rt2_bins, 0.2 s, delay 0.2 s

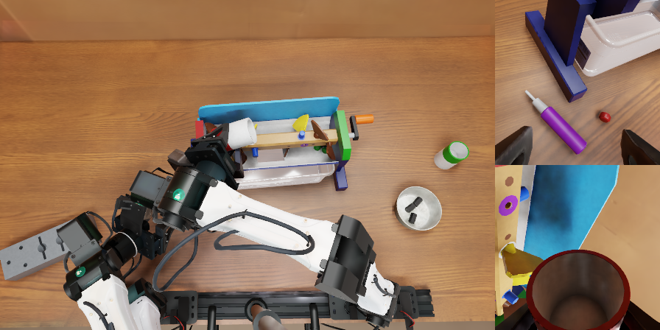R 310 66 275, 87 -34 -36, 48 38 79, 51. L 193 221 121, 63 -52 -58, -46 -85 25, 59. Camera 29 40 917, 33 -1 -94, -2 -100 1

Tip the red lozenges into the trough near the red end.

0 130 114 129 203 137 129 150 126 113 122 139 160 141 96
